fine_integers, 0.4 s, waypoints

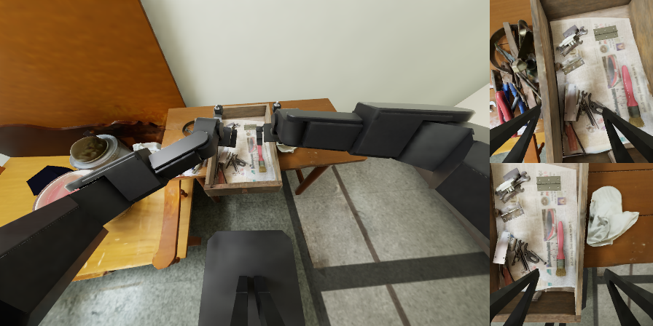R 567 -86 148, 34 2 -94, 4 -100 0, 99. L 588 123 131, 47 -6 -88, -13 -99 0, 91. Base. Camera 214 27 574, 51 0 -86, -1 -100 -1
56742,-8641,14783,-30836,-623,-5343,9893,58762,12271,13137,30155,-1904,7520,9124,0,0,0

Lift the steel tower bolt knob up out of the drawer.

56758,-8630,14781,-30834,-625,-5350,9893,59361,11854,9822,31123,-2484,7062,5162,-21,-4,2
